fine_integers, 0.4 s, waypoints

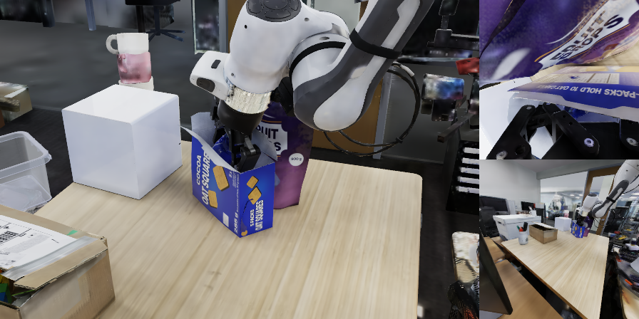R 555 -239 105, 30 -38 -87, -59 65 -49, 68. Camera 318 580 532, 22 -86 -46, -97 -25 0
55498,-23912,10478,-10355,27092,-7169,6813

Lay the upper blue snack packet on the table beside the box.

55253,-23732,10440,-10237,27114,-7117,6758
